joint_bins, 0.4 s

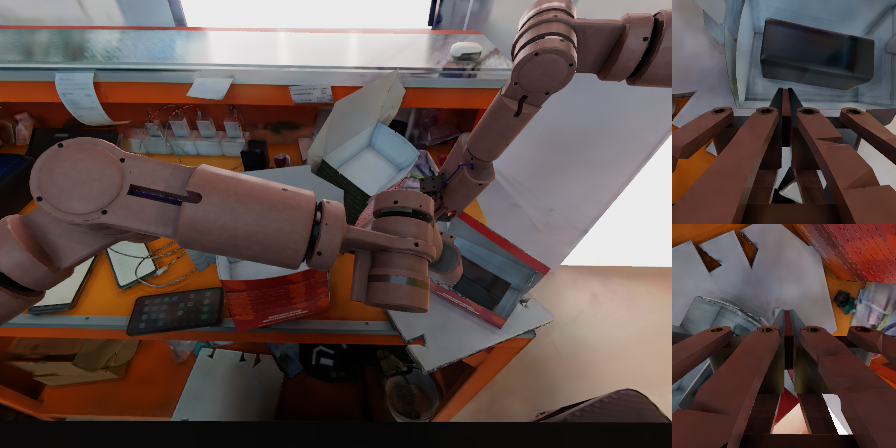R joints 20 69 -8 -77 97 74 -18, 495 -178 137, 29 10 -95, 96 -4 29, 0. L joints -22 123 17 -49 -96 51 -69, 391 -187 87, 35 -38 -86, -59 -80 12, 0. Torso joints 81. Base. Head 0 46. Camera 58 0 575, 69 0 -72, 0 -100 0

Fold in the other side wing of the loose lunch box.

126 127 134 121 120 134 117 0 128 128 128 128 128 128 128 0 128 128 128 128 128 128
